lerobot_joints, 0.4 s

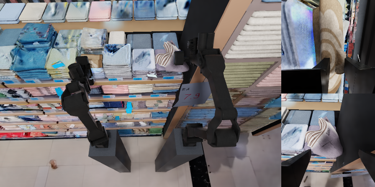R joints 1 69 72 -44 0 -1, 348 -222 285, 76 1 -65, 3 -100 2, 86. L joints 21 97 37 40 18 -84, 435 338 123, 95 4 -32, 32 2 95, 16. Camera -197 27 872, 50 -1 -87, -2 -100 0
{"right_j1.pos": 1.0, "right_j2.pos": 69.0, "right_j3.pos": 72.2, "right_j4.pos": -44.0, "right_j5.pos": 0.2, "right_j6.pos": -1.0, "right_grip.pos": 99, "left_j1.pos": 20.9, "left_j2.pos": 96.9, "left_j3.pos": 37.0, "left_j4.pos": 40.2, "left_j5.pos": 17.7, "left_j6.pos": -84.0, "left_grip.pos": 19}

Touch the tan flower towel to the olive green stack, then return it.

{"right_j1.pos": 1.0, "right_j2.pos": 69.0, "right_j3.pos": 72.2, "right_j4.pos": -44.0, "right_j5.pos": 0.2, "right_j6.pos": -1.0, "right_grip.pos": 99, "left_j1.pos": 21.8, "left_j2.pos": 103.2, "left_j3.pos": 31.8, "left_j4.pos": 53.4, "left_j5.pos": 18.7, "left_j6.pos": -84.4, "left_grip.pos": 12}
